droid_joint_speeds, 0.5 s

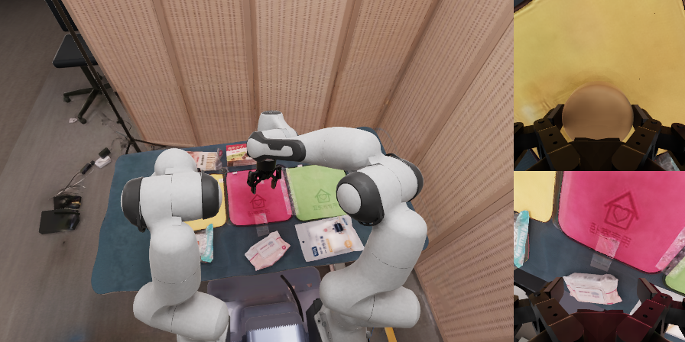R joints -17 23 42 -112 0 111 -45, 462 -1 175, -40 10 -91, 37 -89 -27, 85. L joints -17 23 24 -133 -21 152 0, 507 326 46, -1 -1 -100, -37 -93 2, 76. Camera -138 47 1182, 57 -2 -82, -5 -100 -1

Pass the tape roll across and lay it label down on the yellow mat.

[0.01, 0.01, -0.01, 0.01, 0.00, -0.01, 0.00, 0.00, 0.06, 0.08, -0.07, 0.02, -0.05, 0.06, 0.04, 0.58]
